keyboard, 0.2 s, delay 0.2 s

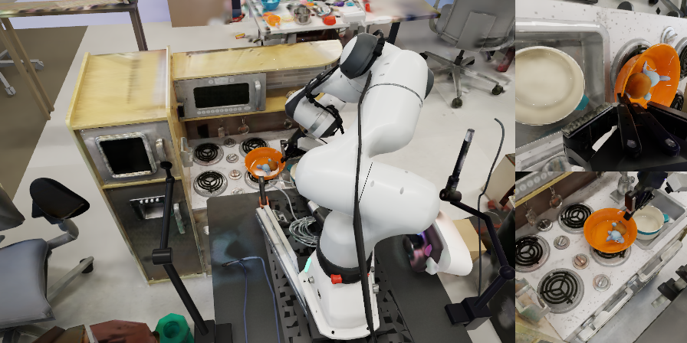R 103 1040 1010, -50 86 -4, -85 -50 -12, 3. Camera 1169, 0 74 67, 100 0 0

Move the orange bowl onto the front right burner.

> x3
